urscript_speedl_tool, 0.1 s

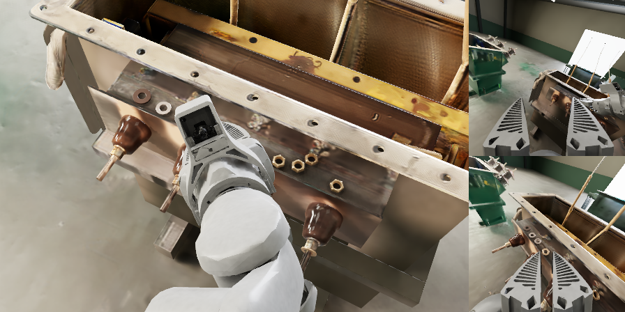R -30 581 342, -14 67 73, 91 -20 35, 28. L -289 457 135, 9 37 92, 95 -32 4, 119. Camera 1433, 0 88 47, 100 0 0

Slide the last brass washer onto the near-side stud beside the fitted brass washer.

speedl(in_tool([0.024, -0.022, 0.040, 0.12, -0.07, 0.38]), a=5) # right
rq_move(194) # right
speedl(in_tool([0.000, 0.000, 0.000, 0.00, 0.00, 0.00]), a=5) # left
rq_move(2) # left
